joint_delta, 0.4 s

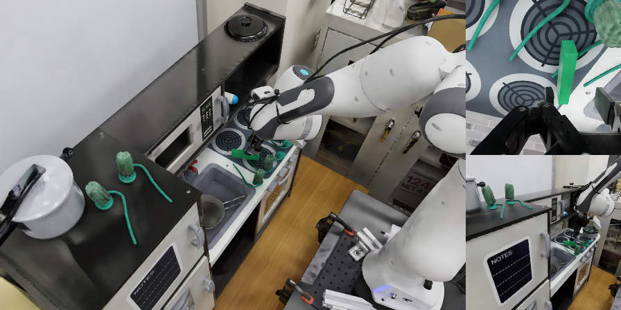R joints -6 5 -5 -142 38 160 -67, 529 -104 70, 34 13 -93, -34 94 1, 48. Camera 215 506 964, 31 -50 -81, -85 -53 0

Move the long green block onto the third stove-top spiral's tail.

R499543512512554528454499
